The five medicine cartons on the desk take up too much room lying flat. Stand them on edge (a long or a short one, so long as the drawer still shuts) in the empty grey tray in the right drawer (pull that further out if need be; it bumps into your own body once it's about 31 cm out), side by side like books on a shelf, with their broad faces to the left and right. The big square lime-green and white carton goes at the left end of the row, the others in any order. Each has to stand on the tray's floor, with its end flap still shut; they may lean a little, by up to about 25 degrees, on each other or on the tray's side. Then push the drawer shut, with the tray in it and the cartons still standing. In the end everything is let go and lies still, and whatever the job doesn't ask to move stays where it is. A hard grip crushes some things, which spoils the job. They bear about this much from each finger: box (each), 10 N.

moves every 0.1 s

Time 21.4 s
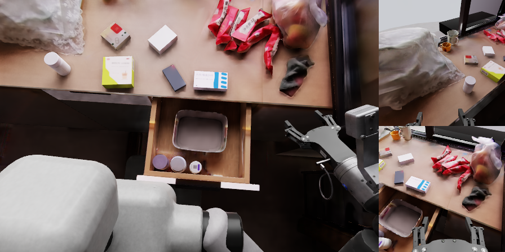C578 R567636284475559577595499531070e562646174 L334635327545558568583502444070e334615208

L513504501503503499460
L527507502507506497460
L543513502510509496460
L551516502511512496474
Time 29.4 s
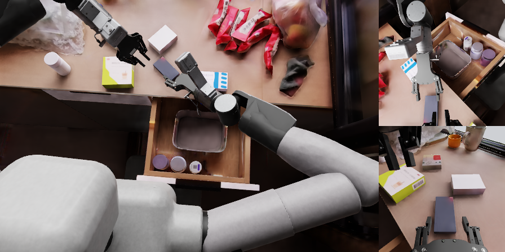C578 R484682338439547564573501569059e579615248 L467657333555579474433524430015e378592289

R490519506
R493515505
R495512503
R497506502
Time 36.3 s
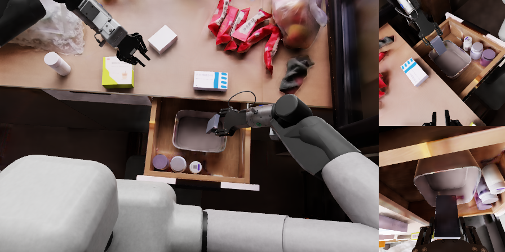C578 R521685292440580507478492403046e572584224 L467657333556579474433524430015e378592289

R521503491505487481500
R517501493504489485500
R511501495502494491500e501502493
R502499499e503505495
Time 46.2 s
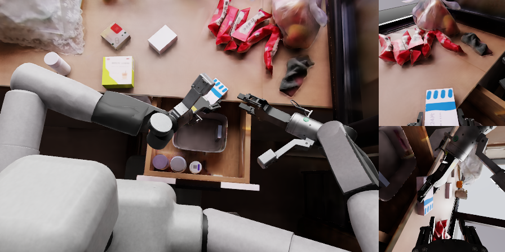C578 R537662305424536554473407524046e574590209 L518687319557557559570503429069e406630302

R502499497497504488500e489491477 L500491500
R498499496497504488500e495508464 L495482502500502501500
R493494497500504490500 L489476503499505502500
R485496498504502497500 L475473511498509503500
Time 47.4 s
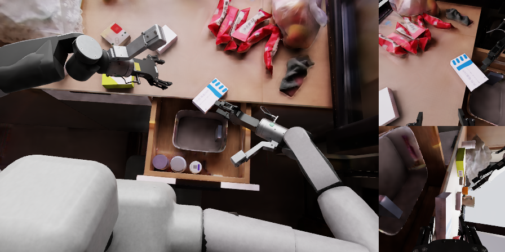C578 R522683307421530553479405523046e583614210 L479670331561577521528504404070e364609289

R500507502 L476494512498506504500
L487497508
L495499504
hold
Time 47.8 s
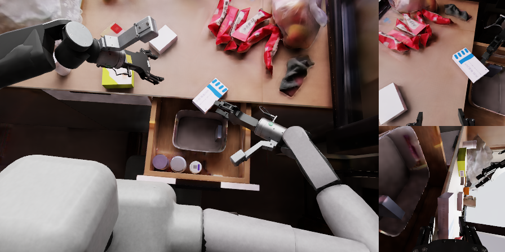C578 R522684307421530553479405523046e583615211 L475669334559578518524504403070e363608287

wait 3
R495502504
R489505508
R483505511
R480506513501501500500
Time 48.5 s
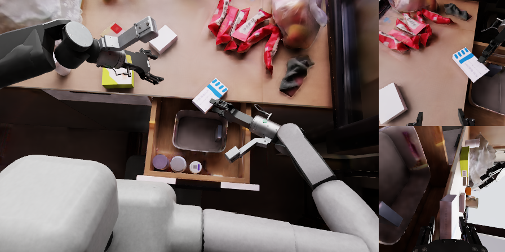C578 R518687310421531553478405523046e584618214 L475669334559578518524504403070e363607287

R483504511
R487502507
R494500504
R497499502
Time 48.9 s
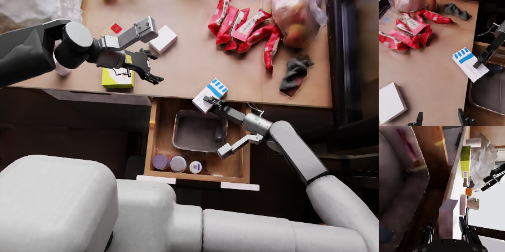C578 R513689312421531553478405523046e584621216 L475669334559579518524504403070e363607287

R499498501
R499498501
hold
R501499501
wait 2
R500499501500500500495
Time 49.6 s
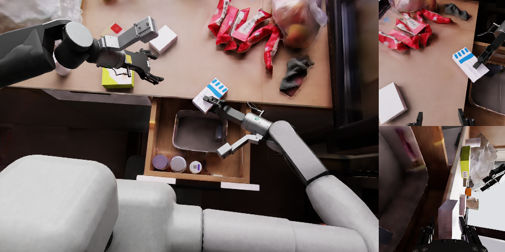C578 R513688313421531553478405523045e584621216 L475669334559579518524504403070e363607287

R500498501500500500495
R499497501500500500494
R499496500500500500494
R499496500500499500494
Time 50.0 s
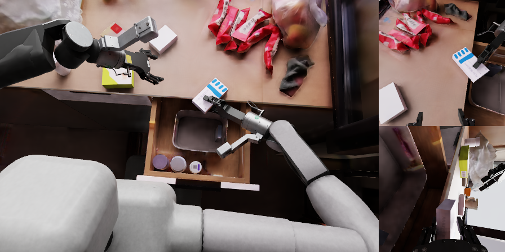C578 R513687313421531553478405523037e584621216 L475669334559579518524504403070e363607287

R499496500500499500494
R499496501500500500494
R500496500500500500494
R500496500500500500494
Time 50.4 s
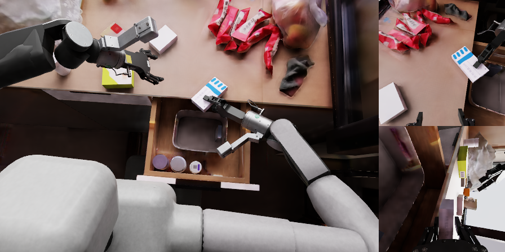C578 R513686313421531553478405522029e584620215 L475669334559579518524504403070e363607287

R499497500500500500494
R499498500500500500494
R500499500500500500495
hold
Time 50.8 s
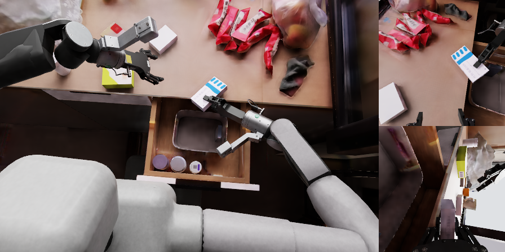C578 R512685313421530553478405522024e584620215 L475669334559579518524504403070e363607287

hold
R500496500
R500491500499500500507
R500487500
R500486500
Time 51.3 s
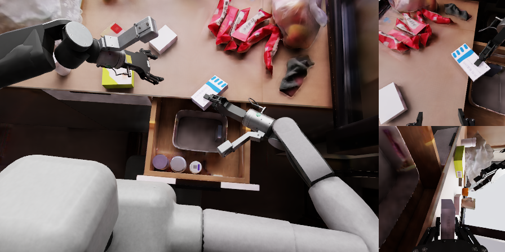C578 R513681313421531553478405523024e584619214 L475669334559579518524504403070e363607287

R500491500
R499497499
hold
hold
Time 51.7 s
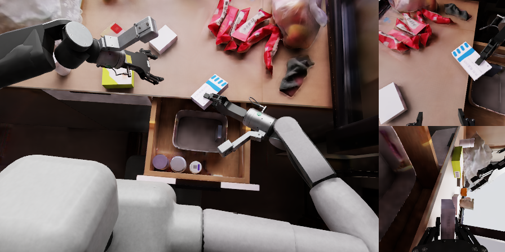C578 R512680313421531553478405523024e583618213 L475669334559579518524504403070e362607287

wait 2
R497495496500496495500 L494501502500502501495
R494490491499492490500 L488503504500505502495
R490483489499489486500 L481504509499507503494
R488481487498487483500 L477504511499508504494
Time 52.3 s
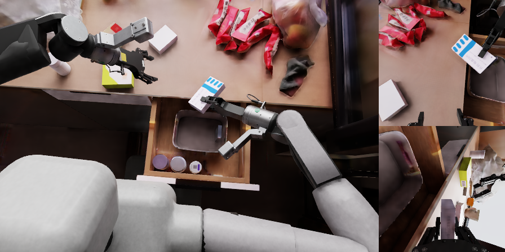C578 R510677309422546542460411523024e583617212 L469671335557581511515503401064e362606286

R488481487498485482500 L474504513499508504500
R488484488499485482500 L474504512499509504500
R487487489499486484500 L476504512499508504500
R488490490499487486500 L480503510499506503500
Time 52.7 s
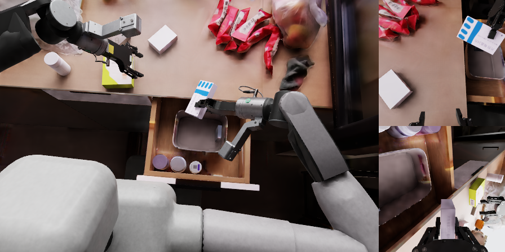C578 R506673303430567524434426516024e584620216 L459673338553585502501502400061e361604285

R490493491499488487500 L491502506500503501500
R490494492499488488500 L498500503
R490496493498489489500
R491496494498490490500
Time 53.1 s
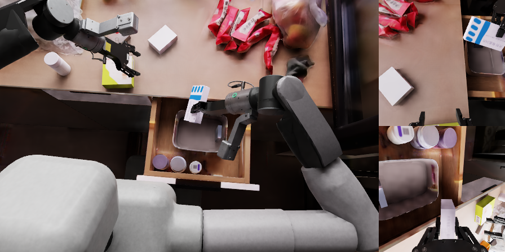C578 R504672298442581510420441508024e584628226 L457673339553585502500502400061e361603285

R492498495499491491500
R493499496499492492500
R494501495498493492500
R494501495498494492500
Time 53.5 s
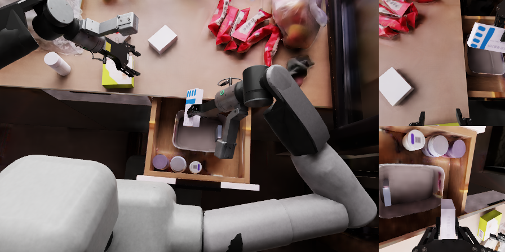C578 R502673296452587501413452501024e582631236 L457673339553585502500502400061e361603285

R497502496499494490500
R498503496499494489500
R499510492496496486500
R500516489495498482500
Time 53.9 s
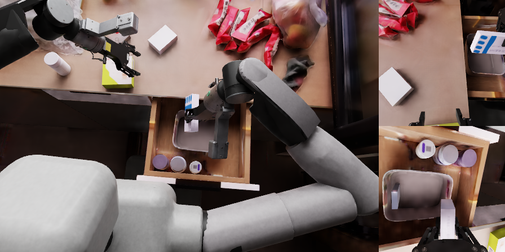C578 R501678292468594493405468498024e580620244 L457673339553585502500502400061e361603285

R501524487493501479500
R503530485491504477500
R504531486491505481500
R504529488493506485500
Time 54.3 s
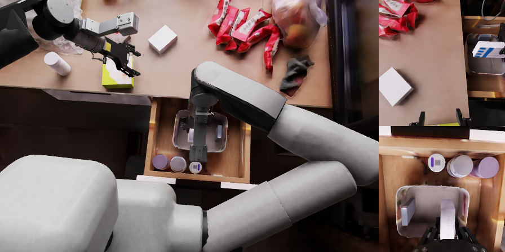C578 R502689287494598483400495508024e573608257 L457673339553585502500502400061e361603285

R502517493496504491500e487490517
R501506496498500497500e493492507
hold
hold
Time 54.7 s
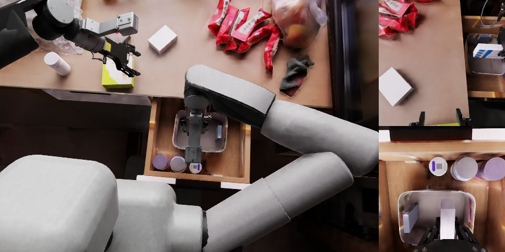C578 R502692285498598481400500510024e570606261 L457673339553585502500502400061e361603285

hold
hold
R500505500 L500509500
R500510500 L500517500
R500519499501500500500 L499525498
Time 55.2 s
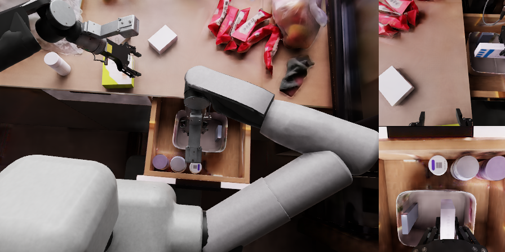C578 R502695286498598482400500510024e570606261 L457677340553585503500503400061e361605285

R500526498e495497506 L498528498
R500531495e492497510 L495522497
R503532498 L492515497499499500500
R502527499 L486506500499495500500
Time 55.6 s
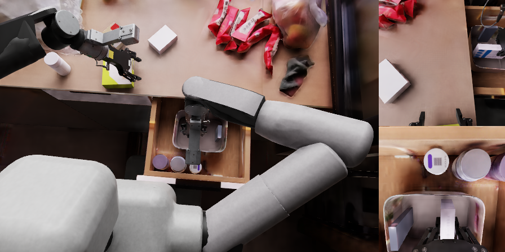C578 R502707286498598483400499509024e568607265 L455684340553585503501503400061e360608285

R501521497 L481503501499492500500
R500514498 L476499503500487500500
R500509498 L473498503499484500500
R500504500 L472499501499483500500
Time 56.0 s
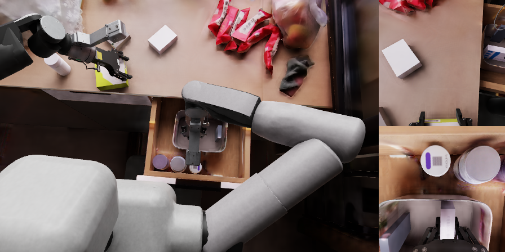C578 R502711285498598482400500510024e567609266 L445684342551585513521503402061e353609279

L473499501500483500500
L473499498499483500500e478514478
L473499497499482499500e479515477
L475500494499483499500
